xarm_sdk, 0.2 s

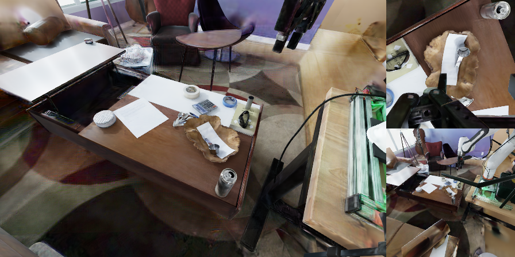R 363 50 514, -1 10 -99, 29 95 9, 70. Camera 317 521 665, 36 -55 -75, -81 -58 4
arm.set_servo_cartesian([362.9, 50.2, 513.7, 174.6, -1.9, 163.5])
arm.set_gripper_position(676)

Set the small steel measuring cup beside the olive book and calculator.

arm.set_servo_cartesian([378.3, 62.2, 473.2, 174.7, -1.6, 160.2])
